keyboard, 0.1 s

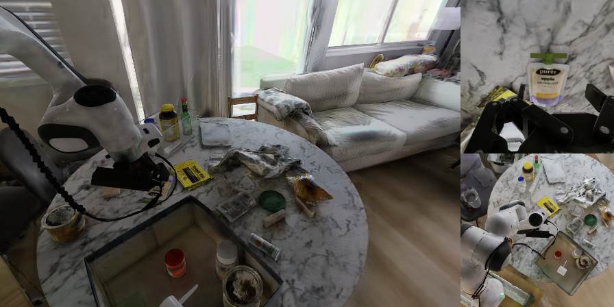R -248 483 525, 3 95 30, -99 -1 14, 88. Camera 556, 1 57 82, 100 -1 0

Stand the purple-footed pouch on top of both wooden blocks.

> f3 w1
